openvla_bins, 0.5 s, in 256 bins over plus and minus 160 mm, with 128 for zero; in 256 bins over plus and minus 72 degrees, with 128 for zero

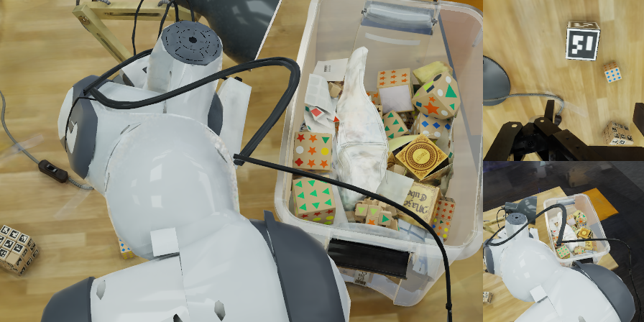R -130 3 1172, -21 41 89, -16 88 -44, 81. Camera 1237, 0 -49 -87

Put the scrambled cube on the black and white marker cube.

204 101 61 128 134 124 222
